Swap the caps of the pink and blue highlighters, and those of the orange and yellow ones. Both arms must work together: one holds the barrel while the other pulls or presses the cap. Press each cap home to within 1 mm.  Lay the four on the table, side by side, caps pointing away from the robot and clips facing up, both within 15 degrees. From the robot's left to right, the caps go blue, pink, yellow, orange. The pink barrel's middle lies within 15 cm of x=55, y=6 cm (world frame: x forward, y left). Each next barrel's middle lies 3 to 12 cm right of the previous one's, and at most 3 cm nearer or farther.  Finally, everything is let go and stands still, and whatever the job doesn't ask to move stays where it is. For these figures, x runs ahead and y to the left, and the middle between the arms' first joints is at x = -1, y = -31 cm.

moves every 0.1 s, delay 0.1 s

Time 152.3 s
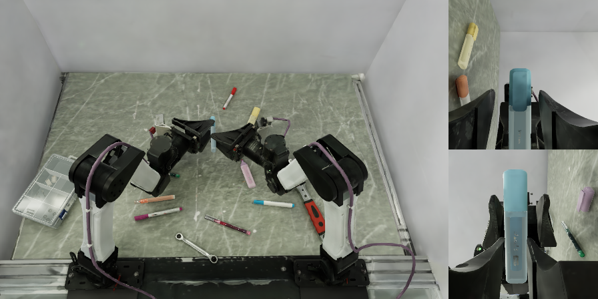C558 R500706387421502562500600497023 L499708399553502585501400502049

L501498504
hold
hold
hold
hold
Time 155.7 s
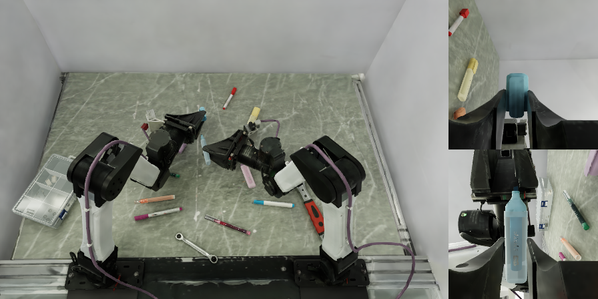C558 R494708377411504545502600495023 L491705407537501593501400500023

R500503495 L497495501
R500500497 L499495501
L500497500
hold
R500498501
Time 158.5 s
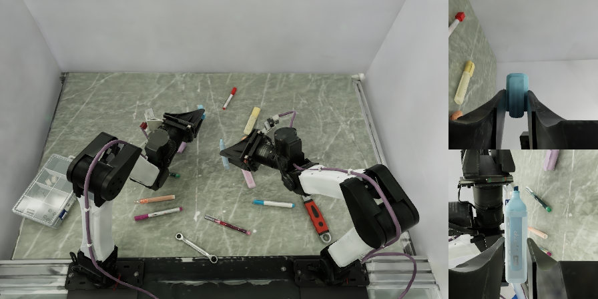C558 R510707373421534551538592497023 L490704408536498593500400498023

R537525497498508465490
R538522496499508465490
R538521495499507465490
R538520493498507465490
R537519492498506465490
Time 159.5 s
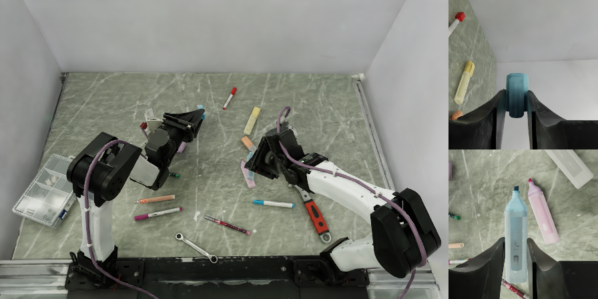C558 R530716369468573560587548488023 L490704408536498593500400498023

R543516493500508465490
R544518493500508465490
R541526494500507468490
R537530495499506471490
R533531495498505475490
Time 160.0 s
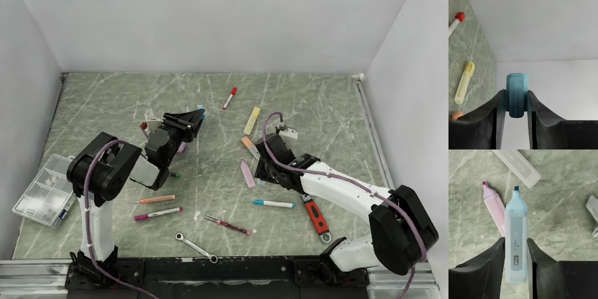C558 R539721367495577564596521482023 L490704408536498593500400498023

R530531493498504479490
R525528493498503483490
R519523495499502487490
R515519497499501490490
R514518497499501491490
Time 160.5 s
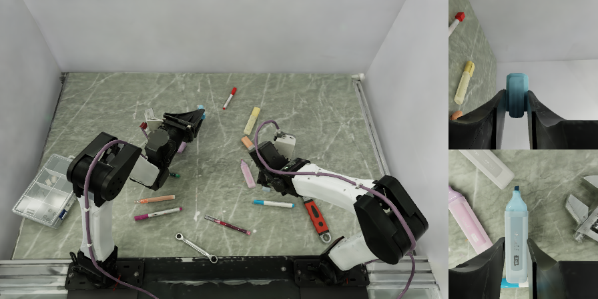C558 R544729367508577563597508479023 L490704408536498593500400498023

R514518496499501491490
R515518496499501491490
R515518495498501491490
R514515495498501491490
R514512495498501491490
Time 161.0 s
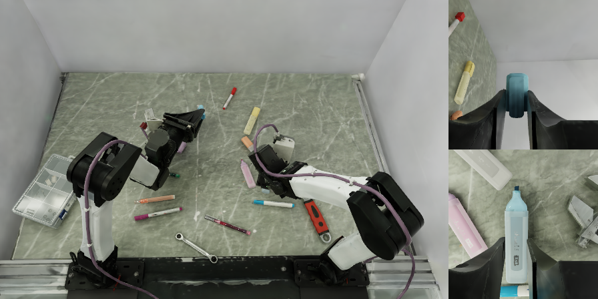C558 R544732367508577564597507479023 L490704408536498593500400498023

R514511495498501491490
R515510494498501491490
R515510494498501491490
R515510493498501491490
R513509494498500492490
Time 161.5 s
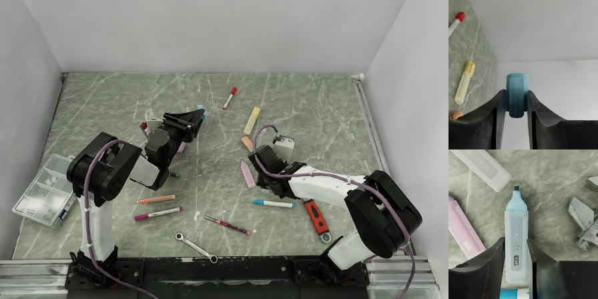C558 R545733367510576564597506478023 L490704408536499593500400498023

R510506495498500494490
R506503497498500496490
R504501497
R503501497
hold
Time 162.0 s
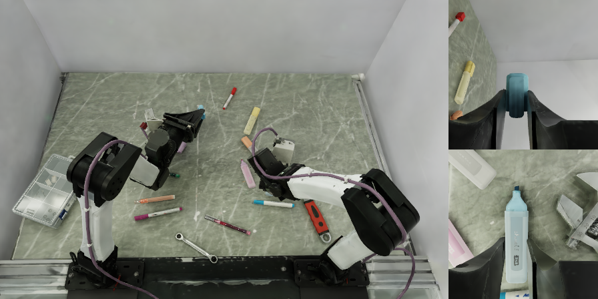C558 R547735366514576563598500478023 L490704408536499593500400498023

hold
R500500499499500500518
R500500499499500500518
R500500499499500500517
R498500499
R497500499
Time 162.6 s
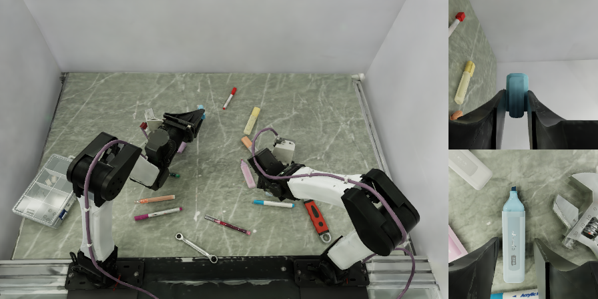C558 R548735366516576563597499477040 L490704408536499593500400498023

R497500499
R497500499
R497500499
R497500499
R494487503501499503505
R491473507503499504505
R486454510505496505500
R482437515509493506500
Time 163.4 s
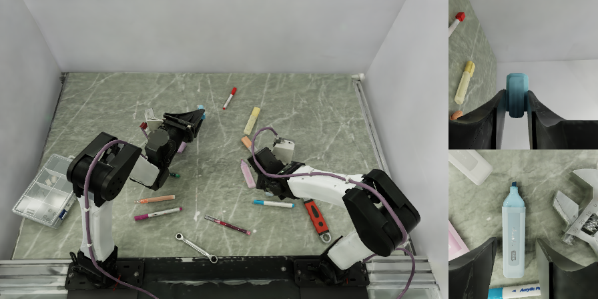C558 R548733365515578561598498478045 L490704408536499593500400498023

R475442517510486505500
R472456515509481503500
R469476512507477500500
R467485512507475500500
R463487517509474501500
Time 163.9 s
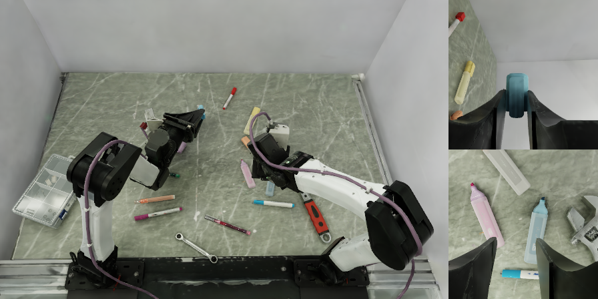C558 R540719368501575566600502496045 L490704408536499593500400498023

R459488521511474503500
R466488521511481504500
R473493518509486504500
R479497515508490504500
R483502513507492503500
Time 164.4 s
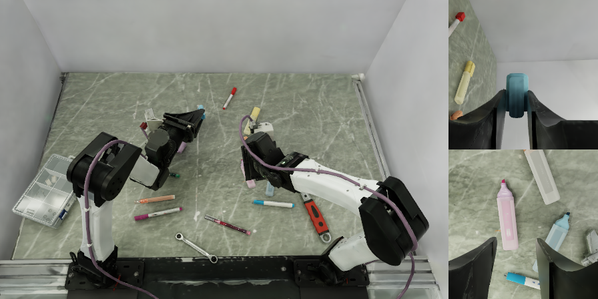C558 R533720370486574566598500520045 L490704408536499593500400498023

R486504511506494502500
R489505509505495502500
R490506507505496502500
R491507506505496502500
R491507506505497502500
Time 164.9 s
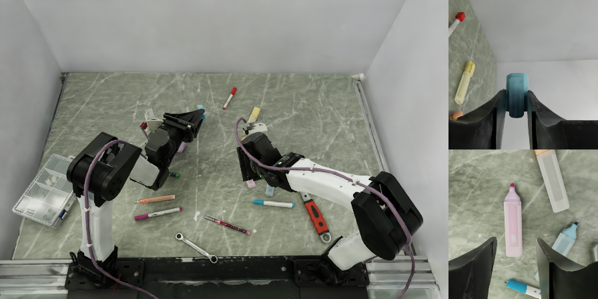C558 R530722371483574565596499527045 L490704408536499593500400498023

R491505507505497503500
R492502507505498503500
R492499508505498503500
R493498508505499503500
R493497508505499504500
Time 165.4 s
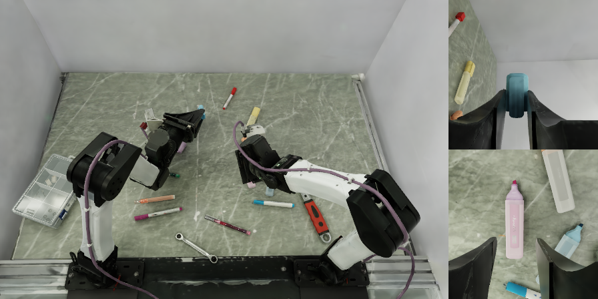C558 R530725371482575564596499529045 L490704408536499593500400498023

R493497508505500504500
R494497508505500504500
R495497508505500503500
R496497506504500503500
R496497505503500502500
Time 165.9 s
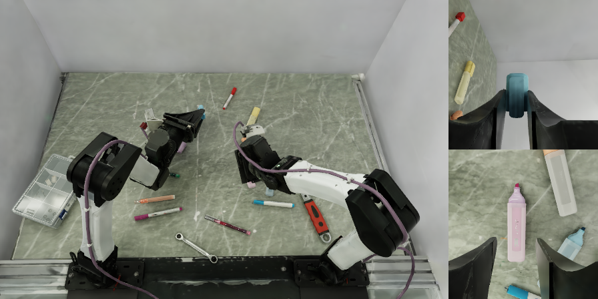C558 R529725372480573565595500530045 L490704408536499593500400498023

R498497504
R499498502
hold
hold
hold
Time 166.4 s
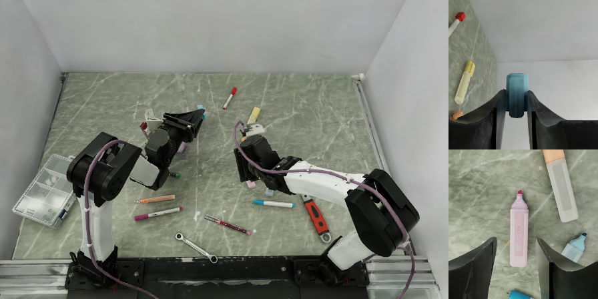C558 R528724373478571567595501530045 L490704408536499593500400498023

R501507501
R501513501500502499500
R501519501
R502519501
R501513502
R499508503502502501500
R499506504502502502500
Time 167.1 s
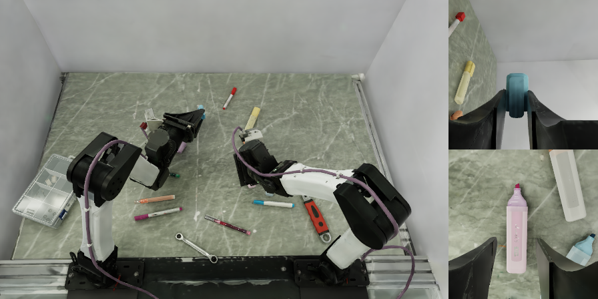C558 R528731372480573565595500530045 L490704408536499593500400498023

R500507503502502501500
R500507502
R501507502
R500507502
R501505501
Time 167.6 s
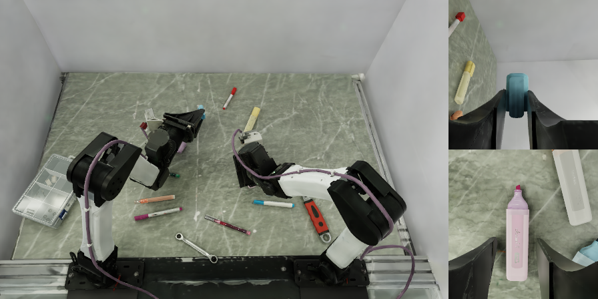C558 R528734373479572566595500530045 L490704408536499593500400498023

R501503501
R502502500
R502502500
R502502499
R503502499
R502502499
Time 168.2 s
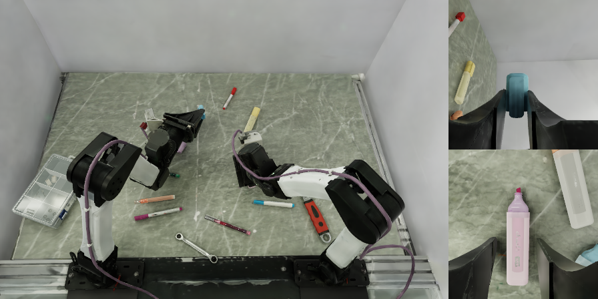C558 R528735373479571567595500530045 L490704408536499593500400498023

R502502499
R502502498
R502502498
R502502498
R502502498
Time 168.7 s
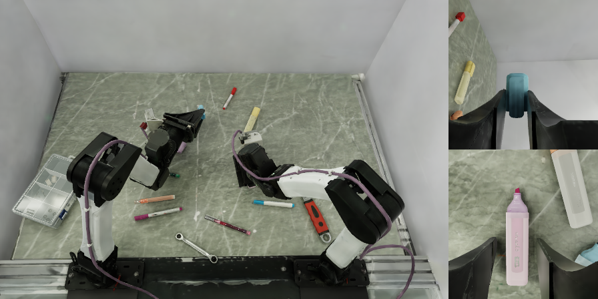C558 R528734373479571568596500529045 L490704408536499593500400498023

R502502498
R502502498
R502502498
R502502498
R501502498
R502502498499500499460
R502502498499500499460
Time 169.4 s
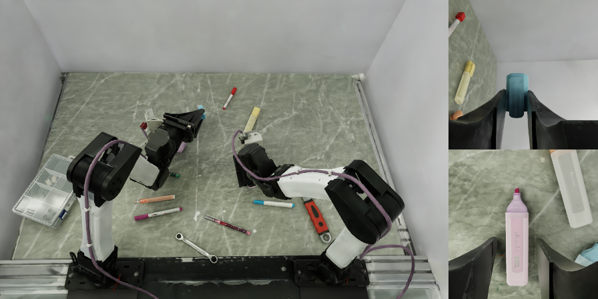C558 R528734374479571568596500529038 L490704408536499593500400498023

R501502498499500499469
R501502498499499500478
R501502498499499500478
R501502498499499500478
R498487501501499501490 L502500500500504500490
R495473505502500503490 L504501499500508500490
R494469506503500503490 L504501499499508500490
R488454508505501508490 L506501499499511500490
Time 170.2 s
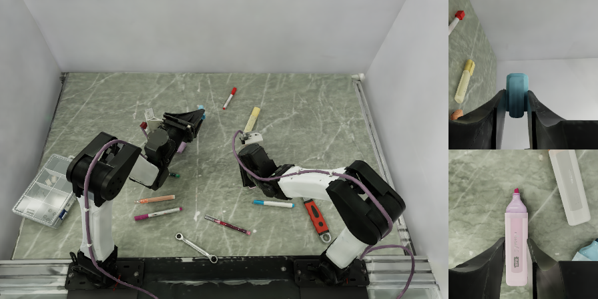C558 R529734373481572567596499528023 L490704408538499593500400498023

R480440513508503514490 L508501499499512500490
R476433516511504518490 L510500499500513500490
R470434517512507524490 L511500499500514500490
R468442514512510527490 L512502499499516500490
R466451513511512530490 L513504498499518500490
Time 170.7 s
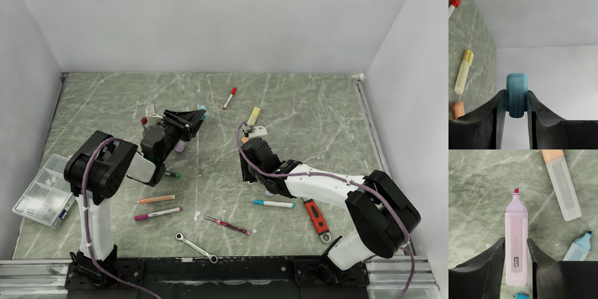C558 R527724372477568569597507524023 L492704407548499588501400498023

R464451514513514532490 L513504498499519500490
R464451516514515535490 L513504496498519500490
R466452516515516535490 L513504495498520500490
R467454516515516536490 L513503494498520500490
R467453516515516537490 L513503495498520500490
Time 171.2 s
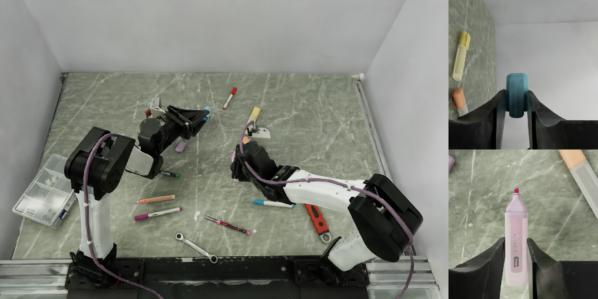C558 R518719372472558576594531511023 L495704407564499577501400499023

R467454516515516537490 L512505494497520501490
R468456516514516537490 L512505494497520501490
R469459515513517536490 L511505493497520501490
R470461514513517536490 L511506494497519501490
R472460514513517537490 L510507493497519501490
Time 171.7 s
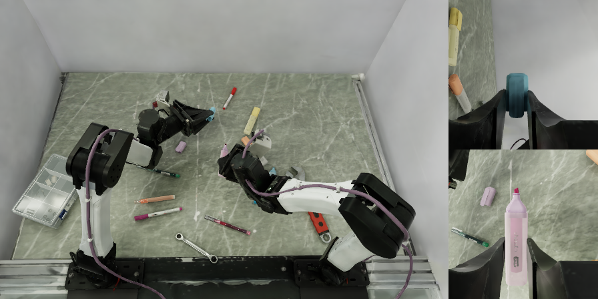C558 R509714373470541586581558500023 L499704406578500563501400499023

R473460514513517537490 L510507493498519501490
R475459513513517537490 L509507493498519501490
R475458512513517538490 L508506493498519501490
R475457512513517538490 L508506492498519501490
R475455512513517539490 L508506492498519501490
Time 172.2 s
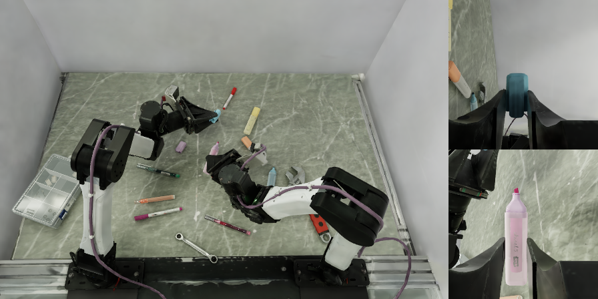C558 R500713373476527593561579493023 L502705405589501546501400500023

R475453513513517540490 L507507491497519502490
R474450513513517541490 L506507491497519502490
R476455513513517541490 L506507489497519502490
R478460512512518539490 L505508489497519502490
R485465510510514532490 L503508490497514501490
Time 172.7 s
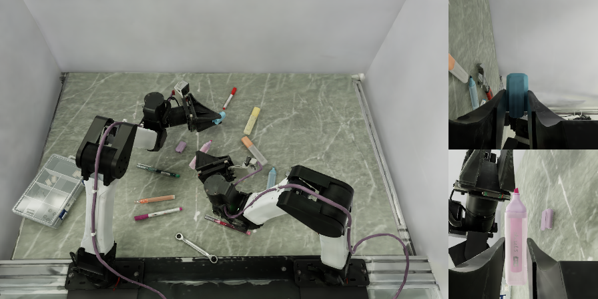C558 R492711375487513598532594492023 L505705403596502527502400500023

R492469510509511526490 L501508489497511501490
R499471511508508522490 L500507487498508501490
R499474512507507519490 L500506488498507501490
R498478512506506517490 L500506488498507501490
R497479512506505516490 L501506487498506501490
